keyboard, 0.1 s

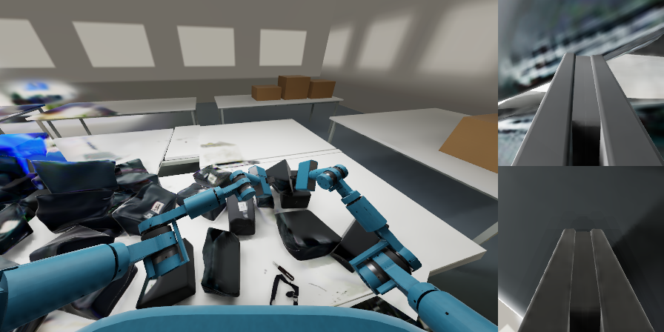R 239 540 686, -33 64 69, -20 67 -71, 0. L 113 551 645, 53 62 58, 24 55 -80, 0. Base. Camera 744, 0 56 83, 100 0 0

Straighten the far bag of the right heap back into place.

R> s1 L> r2 s1
